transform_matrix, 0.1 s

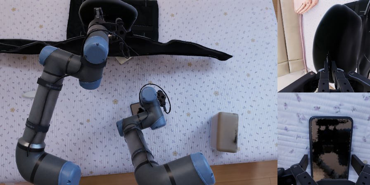R 523 -306 8, 1 0 -100, -99 -17 -1, 87. L 803 -126 520, 76 -1 -64, -64 1 -76, 10. Camera 221 -215 1497, 25 -4 -97, -8 -100 2
right matrix: 0.167 -0.986 0.007 0.523 -0.986 -0.167 -0.004 -0.306 0.005 -0.006 -1.000 0.008; gripper: 0.087
left matrix: -0.013 -0.644 0.765 0.803 -1.000 0.007 -0.011 -0.126 0.002 -0.765 -0.644 0.520; gripper: 0.010

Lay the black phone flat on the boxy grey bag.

right matrix: 0.168 -0.986 0.007 0.523 -0.986 -0.168 -0.005 -0.306 0.006 -0.007 -1.000 0.008; gripper: 0.070
left matrix: -0.012 -0.645 0.764 0.803 -1.000 0.006 -0.011 -0.126 0.003 -0.764 -0.645 0.520; gripper: 0.000
